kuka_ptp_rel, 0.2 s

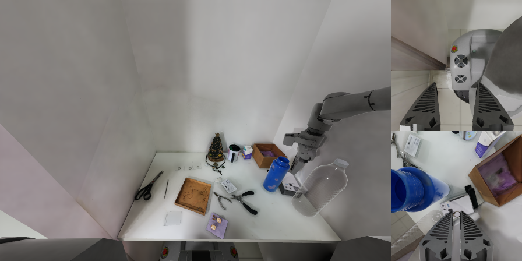R joints 64 -64 -162 -88 43 -37 55, 314 -513 130, -2 -2 -100, 82 -57 -1, 21. L joints 119 -1 0 -107 0 48 1, -53 224 -292, 18 0 -98, 0 -100 0, 119. Base. Camera -114 23 631, 87 0 -50, 0 -100 0

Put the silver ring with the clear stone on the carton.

R: PTP_REL {A1 -1.95, A2 -0.16, A3 0.48, A4 0.24, A5 0.18, A6 0.37, A7 -1.60}
R: GRIP(17.4)
